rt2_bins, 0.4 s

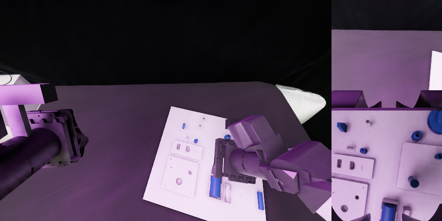R 267 -125 87, 30 7 -95, -18 -98 -13, 54. L 335 248 232, 74 0 -67, 0 -100 0, 25. Camera 208 49 547, 54 -3 -84, -5 -100 0

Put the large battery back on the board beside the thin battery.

0 121 132 111 123 155 120 69 128 128 128 128 128 128 170
